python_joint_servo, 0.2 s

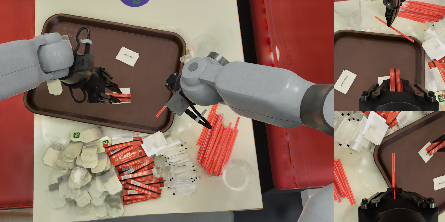R joints 48 69 -109 97 19 -8 -35, 500 -28 75, 21 18 -96, 51 82 26, 5. L joints 131 59 -58 -88 -70 3 32, 482 123 67, 2 -46 -89, -100 -3 0, 25. Camera 115 -34 1260, 27 2 -96, 8 -100 0
right.servo_j([0.845, 1.204, -1.898, 1.692, 0.335, -0.134, -0.614])
right.gripper.move(0.005)
left.servo_j([2.287, 1.037, -1.020, -1.529, -1.221, 0.048, 0.551])
left.gripper.move(0.025)

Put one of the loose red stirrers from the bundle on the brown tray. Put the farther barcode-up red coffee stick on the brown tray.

right.servo_j([0.791, 1.233, -1.858, 1.627, 0.335, -0.160, -0.601])
right.gripper.move(0.000)
left.servo_j([2.354, 1.044, -1.056, -1.377, -1.187, 0.006, 0.638])
left.gripper.move(0.017)
